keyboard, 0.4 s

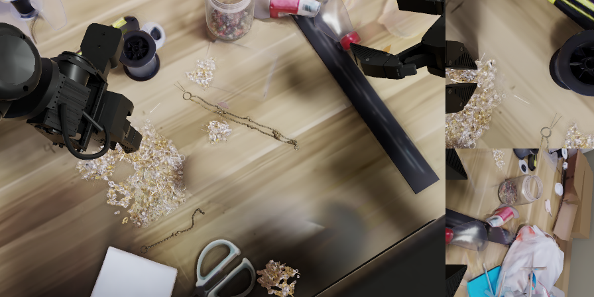R 223 649 374, -58 62 53, 68 1 73, 108. L -172 759 216, 0 100 0, 97 0 -26, 19. Camera 779, 0 97 26, 100 0 0

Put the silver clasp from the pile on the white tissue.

L> d1 f4 x1
